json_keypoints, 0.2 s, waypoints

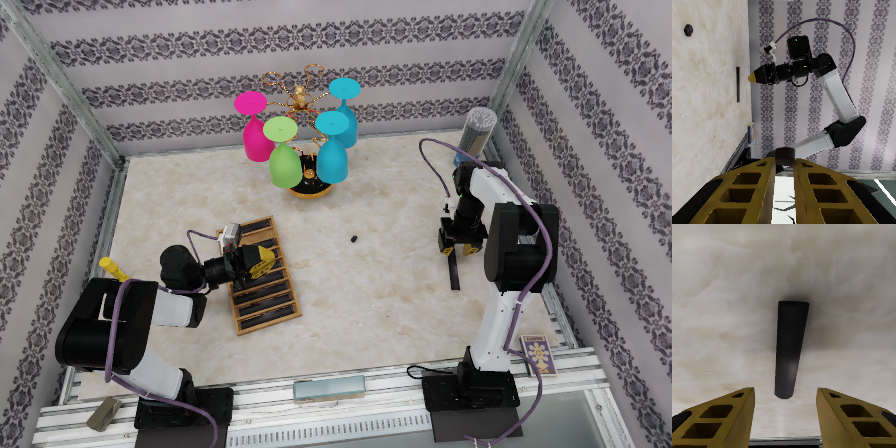R 320 -335 55, -23 2 -97, -6 -100 0, 38. L 267 112 173, 23 -97 -1, 2 0 100, 10. Camera -127 -14 933, 53 -2 -85, -5 -100 0
{"right": {"points": [347.6, -337.0, 172.1, 322.1, -306.1, 55.4, 318.7, -363.7, 55.1]}, "left": {"points": [239.0, 228.9, 173.3, 267.3, 112.2, 187.4, 266.6, 112.2, 157.6]}}

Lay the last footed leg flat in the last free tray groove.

{"right": {"points": [341.9, -337.9, 166.7, 307.3, -307.2, 52.1, 303.8, -365.8, 52.5]}, "left": {"points": [237.2, 228.5, 173.5, 267.2, 112.2, 184.6, 266.8, 112.3, 160.7]}}
